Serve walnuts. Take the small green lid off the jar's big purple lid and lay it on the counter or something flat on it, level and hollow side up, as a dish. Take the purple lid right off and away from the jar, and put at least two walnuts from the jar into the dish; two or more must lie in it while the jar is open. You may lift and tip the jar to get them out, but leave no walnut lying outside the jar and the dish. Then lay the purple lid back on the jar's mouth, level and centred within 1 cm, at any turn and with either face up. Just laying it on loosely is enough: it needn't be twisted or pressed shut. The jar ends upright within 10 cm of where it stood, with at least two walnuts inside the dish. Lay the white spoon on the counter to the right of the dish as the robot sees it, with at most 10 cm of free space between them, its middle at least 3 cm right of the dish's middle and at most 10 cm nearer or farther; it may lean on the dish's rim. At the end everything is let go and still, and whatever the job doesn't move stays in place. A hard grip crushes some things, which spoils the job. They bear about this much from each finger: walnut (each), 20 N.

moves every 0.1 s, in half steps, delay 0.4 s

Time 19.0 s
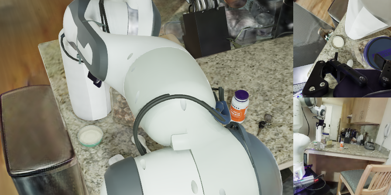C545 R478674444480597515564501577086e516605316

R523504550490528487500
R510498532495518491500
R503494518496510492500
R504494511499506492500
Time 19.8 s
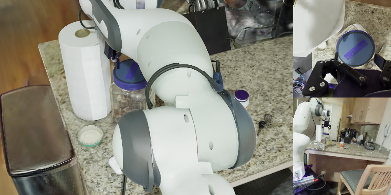C545 R491679461497600500588503547086e517617344

R503502503
hold
hold
hold
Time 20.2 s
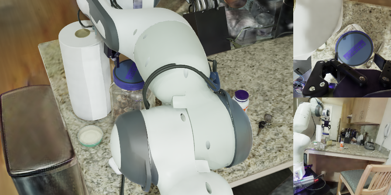C545 R492678462500600500589500546086e516618345

hold
hold
hold
R498518499
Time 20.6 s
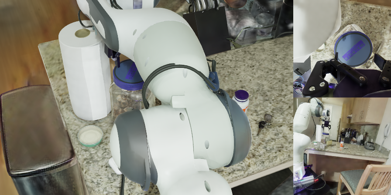C545 R492679462500600500589500545086e516618345

R498536499
R498552499
R499562502
R500558503
R502550501
R503532500e489492488
R503518500e487492487
R500512497504478501500
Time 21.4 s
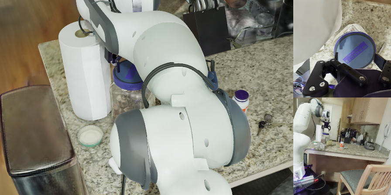C545 R492684462500600499589500545086e516618346

R500514497503456503500
R499514494502422504500
R501514493499398504500
R501514493499376504500
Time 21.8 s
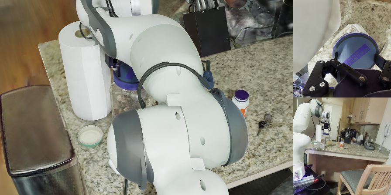C545 R492688463502600499589499545086e515619346

R501514493499362504500
R504514493499354504500
R505512494500350503500
R504512495500354503500
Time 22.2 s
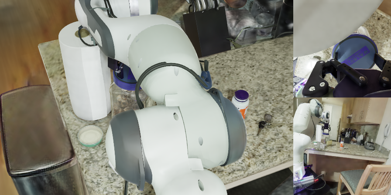C545 R492688463502600500567499575086e514619346

R501512496502360501500
R501512496502376501500
R501512496502390501500
R503500497503426503500
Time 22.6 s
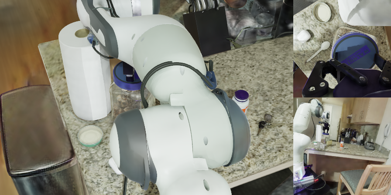C545 R492688463501600499501501600086e516618346

R503488497503456503500
R503474500502478501500
R501460498502486501500
R503460497502490501500
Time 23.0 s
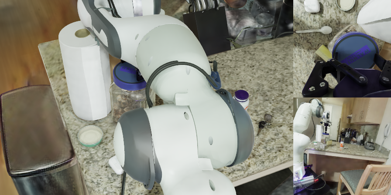C545 R492688463501600499445501583086e517618346

R504468495502492501500
R504480495500494500500
R504490493500494500500
R504494493500494500500
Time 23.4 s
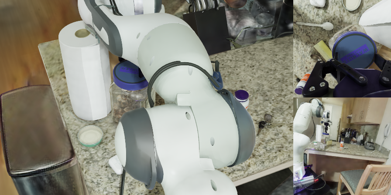C545 R492685463500600500435500576086e517618346

R504496493500494500500
R504496493500494500500
R504496493500494500500
R505496494
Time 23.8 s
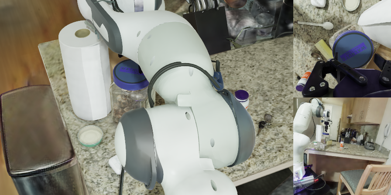C545 R492682463500600500435500576086e517618346

R505498494
R505498494
R502500494
R499502494
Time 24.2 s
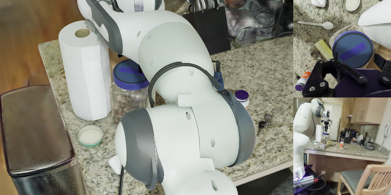C545 R492682463500600500434500575086e518618346

R499504494
R501504496
hold
hold
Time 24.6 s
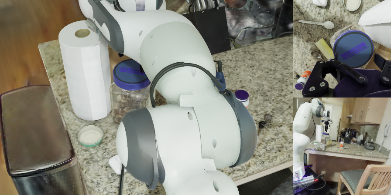C545 R492681463500600500433500574086e518618345

hold
hold
R499500504
R499500504
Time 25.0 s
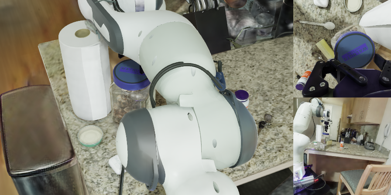C545 R492682462500600500433500574086e518618345

R503496503503490503460
R507490501503478505460
R517480496505454509460
R522470492507436514464
R531466484511428525474
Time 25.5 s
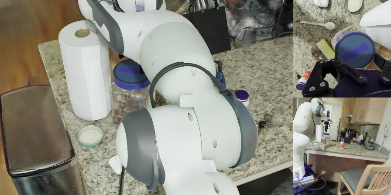C545 R492682462500600500433500574084e518617344

R539466481516426534484
R557480472525448555494
R572494466530470570500
R580508463531486581500
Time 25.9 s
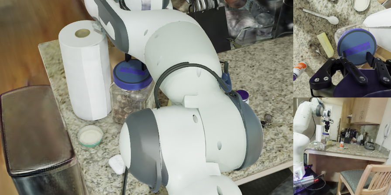C545 R496679462497600502418496557047e520616342

R582516461533496585500
R556530471533500585500
R530540483535502583500
R501544496531502575500
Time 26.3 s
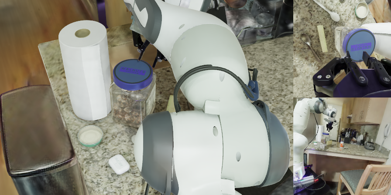C545 R503675460473596508410472533036e525611335

R485544503528502570500
R468532513520500551500
R461522519515498536500
R466502521509498520500
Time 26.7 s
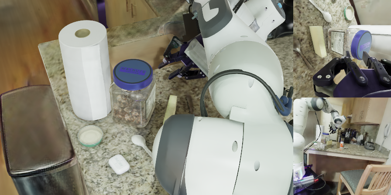C545 R515681455430568521435427523036e532609327

R475488521507498514500
R483480520506498508500
R487480518505498507500
R489480519505498507500
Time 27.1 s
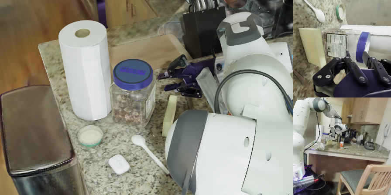C545 R512689454417548527455412517036e536610329

R489480519505500507500
R492482516503498505500
R494488513
R499492510
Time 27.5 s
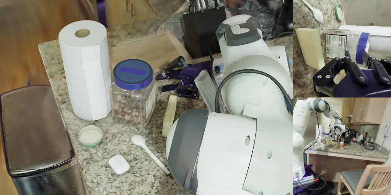C545 R511690454416547528456411516036e536611330

R501498508
R503502505
R503504503
hold
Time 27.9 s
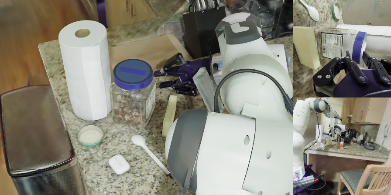C545 R509687456415545528458411514036e536611330

hold
hold
hold
hold
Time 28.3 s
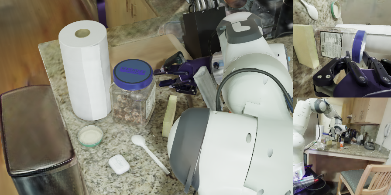C545 R510687457414544528458410513036e537611332

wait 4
R487500500
R475500505
R464500509
R457500514
R466496516
R477492515498506499500
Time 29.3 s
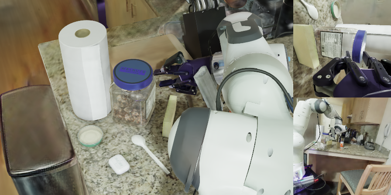C545 R509687457414544527459410513036e537612332

R490492512501506506500
R497490510504506511500
R502492507508506525500
R506496502512504539500
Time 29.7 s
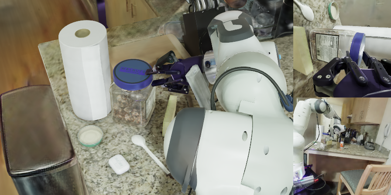C545 R504687457414543526458410513036e536612332

R510502498517502545500
R511508496517502548500
R510508498515502538500
R506506499513502532500
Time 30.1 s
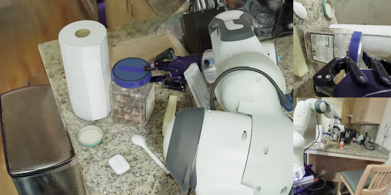C545 R502684459412537528465407512036e536612333

R499502502509500518500
R494498501507500511500
R490496502505500507500
R490494502
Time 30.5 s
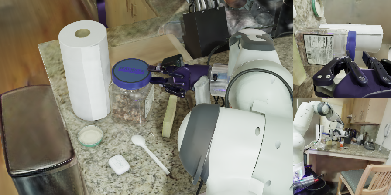C545 R504685458406516530485401506036e541615336

R495496503
R496498502
R497498503
R497498503
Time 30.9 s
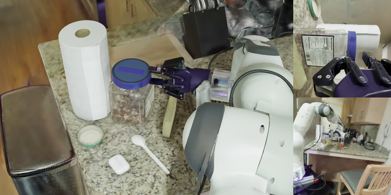C545 R504685458405510530491401505036e543617338

R497498503
hold
hold
hold
hold
